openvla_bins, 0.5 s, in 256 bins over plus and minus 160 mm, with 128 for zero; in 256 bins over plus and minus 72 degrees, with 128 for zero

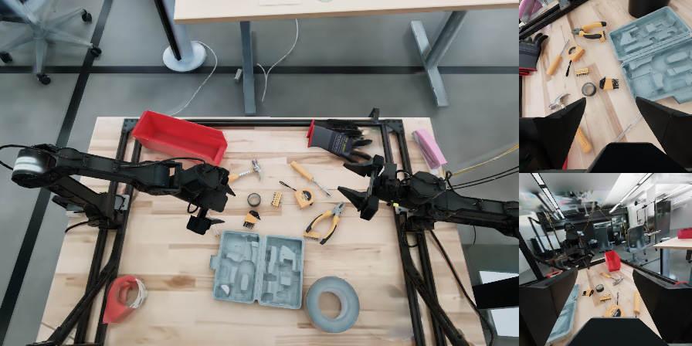R 227 12 883, -94 -32 11, 32 -72 61, 80. L -97 100 956, 61 38 70, -35 92 -20, 80. Camera 1014, -2 -43 -90

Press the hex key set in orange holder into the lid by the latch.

128 128 128 128 128 128 255 165 137 146 124 108 143 255
